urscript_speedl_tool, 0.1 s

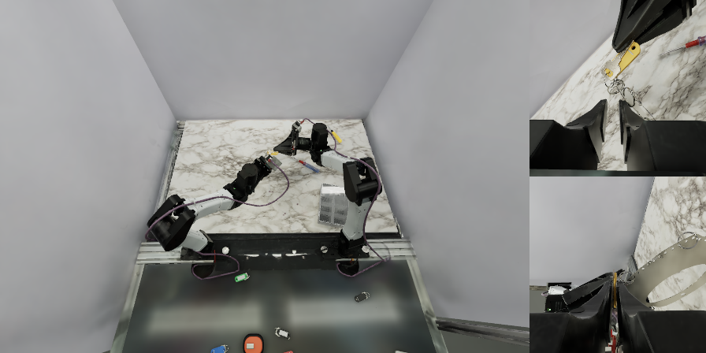R 57 744 571, -98 7 18, 10 98 16, 3. L -4 761 518, 44 16 88, 74 50 -46, 13. Camera 952, 0 87 50, 100 0 0

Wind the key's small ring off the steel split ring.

speedl(in_tool([0.000, 0.000, 0.000, 0.00, 0.00, 0.00]), a=5) # right
rq_move(255) # right
speedl(in_tool([0.004, 0.000, -0.001, 0.00, 0.00, 0.00]), a=5) # left
rq_move(213) # left
